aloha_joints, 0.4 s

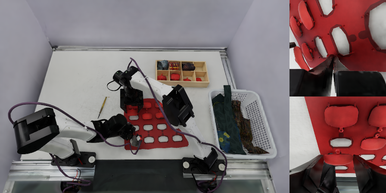R joints 51 135 119 -74 0 45, 251 50 57, 0 0 -100, 11 -99 0, 53. L joints -61 80 19 15 -5 61, 186 62 17, 41 -57 -71, -72 28 -64, 0. Camera -184 -25 944, 51 1 -86, 5 -100 1
[-1.063, 1.388, 0.337, 0.263, -0.079, 1.059, 0.00, 0.892, 2.363, 2.085, -1.300, 0.002, 0.780, 0.65]

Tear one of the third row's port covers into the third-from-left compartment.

[-1.062, 1.411, 0.320, 0.201, -0.067, 1.050, 0.00, 0.895, 2.341, 2.123, -1.369, 0.000, 0.775, 0.49]
